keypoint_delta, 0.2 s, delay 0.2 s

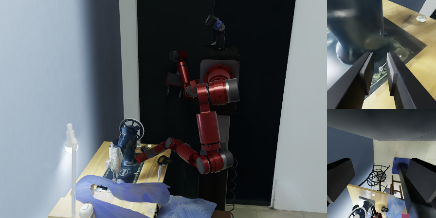R 72 718 2272, -22 97 4, 97 22 -10, 78. L -124 913 1694, -57 62 54, 69 0 72, 19. Camera 932, 0 34 94, 100 0 0

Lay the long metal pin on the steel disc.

L500500500493500493506500506
